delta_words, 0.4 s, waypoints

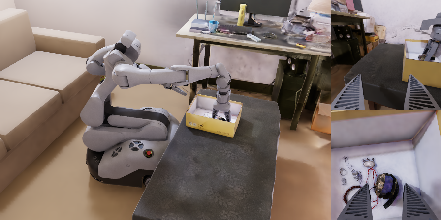R 360 1187 1608, 7 99 12, 87 0 -49, 93. L 147 1121 1896, 92 38 -12, -13 0 -99, 119. Base. Camera 1221, 0 56 83, 100 0 0

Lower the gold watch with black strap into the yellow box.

R left 2 up 1 away 2 tipaway 0 open 1 L right 0
